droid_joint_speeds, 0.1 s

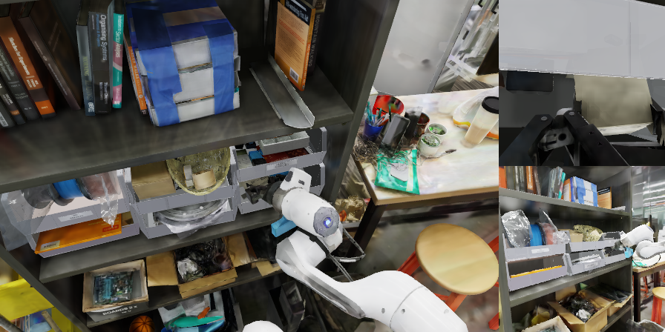R joints 58 -77 -97 -141 -99 165 13, 546 -176 470, 83 22 -51, -25 97 1, 58. Camera -108 35 1329, 63 -18 -75, -28 -96 0

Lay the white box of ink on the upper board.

[-0.11, -0.43, 0.04, -0.03, -1.29, -0.23, 1.08, 0.78]
